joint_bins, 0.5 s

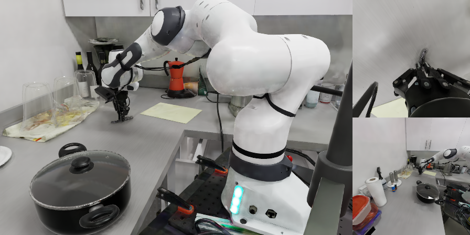R joints -33 70 21 -60 -27 132 96, 743 -278 15, 11 -5 -99, 96 -25 11, 18. Camera -123 498 491, 52 -76 -38, -82 -57 0

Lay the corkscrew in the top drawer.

124 110 131 114 129 123 130 1
